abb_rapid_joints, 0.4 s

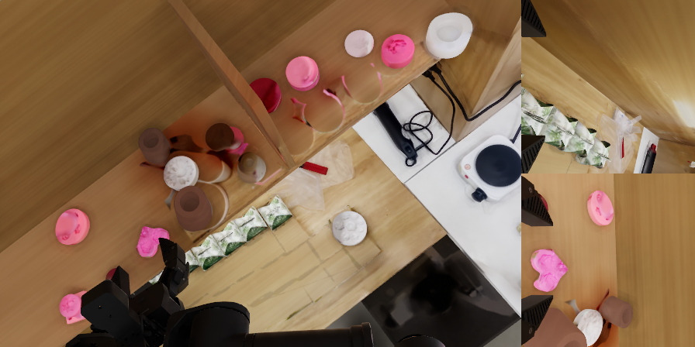R joints -130 -10 82 -107 -161 18 -64, 339 227 507, 58 54 -61, 67 -74 -1, 82. L joints 30 17 37 -150 15 63 -37, 375 333 129, 78 -24 -57, -29 -96 0, 108. Camera 319 -164 1309, 22 24 -94, 16 -96 -21
T_ROB_R: MoveAbsJ [-130.1,-10.3,81.6,-106.9,-160.9,17.8,-64.2], vmax, fine, tool0;
T_ROB_R: g_MoveTo 82.5;
T_ROB_L: MoveAbsJ [29.5,17.2,37.3,-150.2,15.3,63.1,-37.3], vmax, fine, tool0;
T_ROB_L: g_MoveTo 107.8;

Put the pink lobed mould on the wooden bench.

T_ROB_R: MoveAbsJ [-130.9,-10.5,81.9,-105.4,-160.6,17.3,-65.0], vmax, fine, tool0;
T_ROB_R: g_MoveTo 82.8;
